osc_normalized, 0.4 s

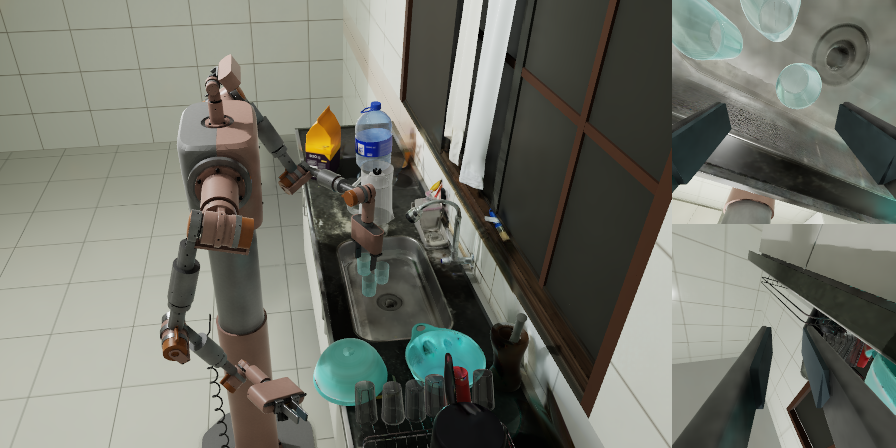R 160 -505 90, 51 -85 16, 84 44 -33, 21. L 452 90 142, -2 0 -100, 45 -89 -1, 78. Camera 111 -1550 1445, 12 82 -56, 99 -14 0

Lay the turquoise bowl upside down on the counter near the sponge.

[-0.028, -0.030, 0.019, 0.012, 0.000, -0.009, 0.45, 0.000, 0.000, 0.000, 0.000, 0.000, 0.000, -1.00]
